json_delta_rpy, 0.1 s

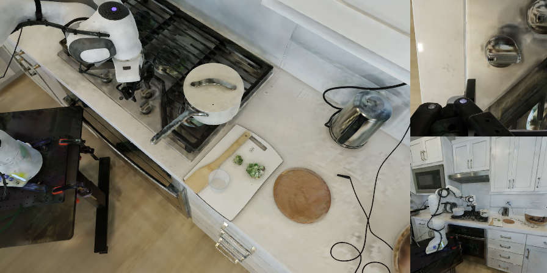R 528 90 115, -1 0 -100, 74 68 -1, 63. Camera 664 -519 955, 6 44 -90, 99 -13 0

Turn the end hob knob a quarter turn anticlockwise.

{"arm": {"position": {"x": 0.2, "y": 0.0, "z": -11.2}, "grip": 0.71}}
